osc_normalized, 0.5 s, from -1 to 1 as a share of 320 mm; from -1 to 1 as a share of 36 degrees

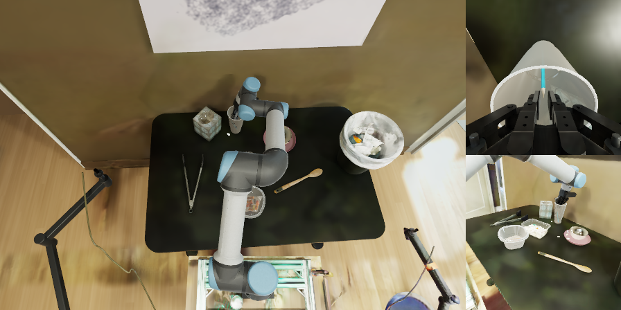R 828 108 144, 5 27 -96, -98 20 1, 12. Camera -86 140 1496, 45 -2 -89, 0 -100 2

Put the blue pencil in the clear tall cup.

[-0.024, 0.001, 0.238, 0.005, -0.011, 0.001, -0.18]
